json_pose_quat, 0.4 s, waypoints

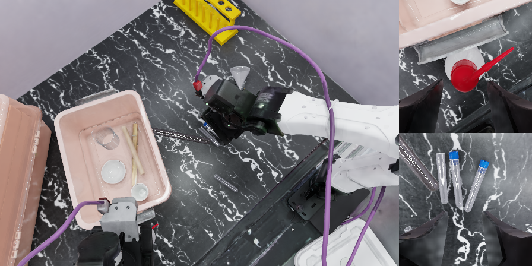R 283 -207 67, 42 2 -91, 6 -100 0, 44. L 205 145 140, 41 -32 -85, -63 -78 0, 58. Camera 152 6 776, 23 -20 -95, -66 -76 1
{"right": {"position": [0.283, -0.207, 0.067], "rotation": [0.004, -0.976, -0.030, -0.216], "gripper": 0.044}, "left": {"position": [0.205, 0.145, 0.140], "rotation": [0.088, 0.907, -0.323, 0.255], "gripper": 0.058}}

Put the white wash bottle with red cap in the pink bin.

{"right": {"position": [0.283, -0.208, 0.066], "gripper": 0.043}, "left": {"position": [0.212, 0.139, 0.133], "rotation": [0.099, 0.897, -0.328, 0.281]}}
